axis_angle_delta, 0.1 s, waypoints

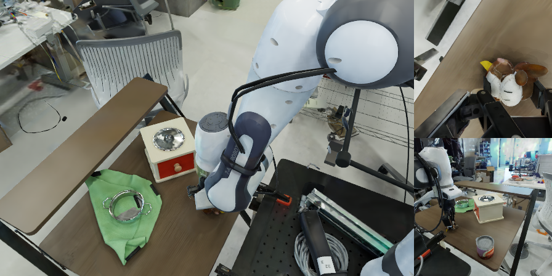R 471 -29 17, 0 1 -100, 77 64 1, 48. Camera 247 396 829, 33 -59 -74, -87 -49 0

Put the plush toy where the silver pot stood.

position: 0.0 0.0 -0.2; rotation: -0.17 -0.10 0.98 0.8; gripper: 0.7
